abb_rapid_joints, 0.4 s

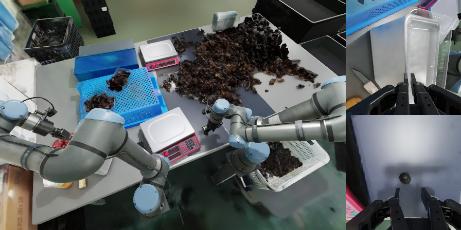R joints -36 -66 -152 -52 90 53, 245 -192 62, 0 0 -100, 0 -100 0, 41. L joints -38 -112 -74 -121 86 84, 406 576 257, -33 -53 -78, -41 -66 62, 7. Camera -90 207 1055, 47 -19 -86, -37 -93 0
T_ROB_R: MoveAbsJ [-36.3,-66.4,-151.8,-51.5,90.1,52.8], vmax, fine, tool0;
T_ROB_R: g_MoveTo 41.4;
T_ROB_L: MoveAbsJ [-38.4,-112.3,-74.5,-121.4,86.1,83.9], vmax, fine, tool0;
T_ROB_L: g_MoveTo 7.2;

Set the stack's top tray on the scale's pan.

T_ROB_R: g_MoveTo 41.6;
T_ROB_L: MoveAbsJ [-38.4,-112.0,-72.3,-123.7,86.1,83.9], vmax, fine, tool0;
T_ROB_L: g_MoveTo 7.1;
